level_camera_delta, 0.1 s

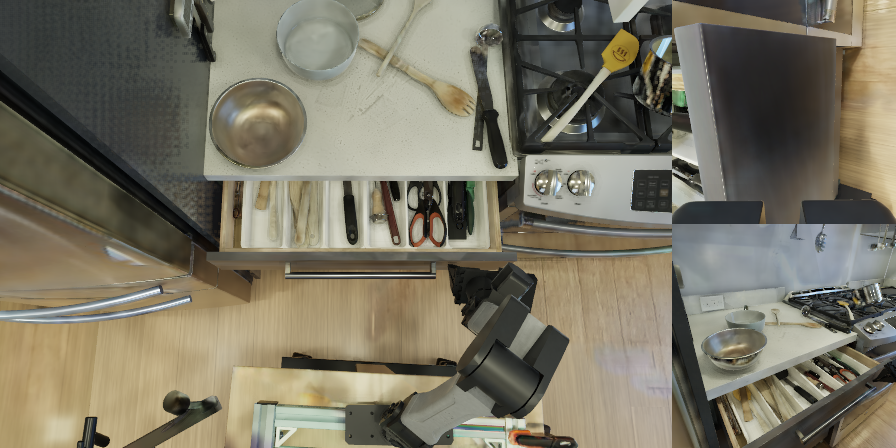R 259 1097 159, 7 82 56, -5 56 -82, 0. Camera 1022, 1 97 23, 100 -1 0

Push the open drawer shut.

R515494551519504489500
